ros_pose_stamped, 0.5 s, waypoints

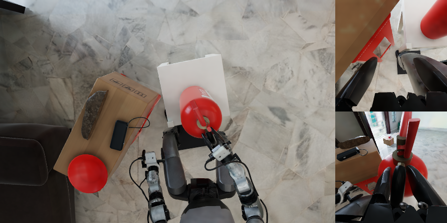R 311 -75 807, 82 43 -39, 47 -88 0, 29. L 175 187 528, 51 -1 -86, -5 -100 -1, 78. Camera 625 -11 1757, -21 7 -97, -19 -98 -3
right_pose: {position: {x: 0.3108, y: -0.0751, z: 0.8069}, orientation: {x: -0.808, y: -0.201, z: -0.538, w: 0.133}}
right_gripper: {position: 0.0294}
left_pose: {position: {x: 0.1753, y: 0.1867, z: 0.5283}, orientation: {x: 0.963, y: -0.028, z: 0.267, w: 0.000}}
left_gripper: {position: 0.0780}

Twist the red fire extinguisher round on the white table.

right_pose: {position: {x: 0.3127, y: -0.0821, z: 0.8050}, orientation: {x: -0.813, y: -0.190, z: -0.537, w: 0.123}}
right_gripper: {position: 0.0000}
left_pose: {position: {x: 0.1753, y: 0.1868, z: 0.5283}, orientation: {x: 0.963, y: -0.028, z: 0.267, w: 0.000}}
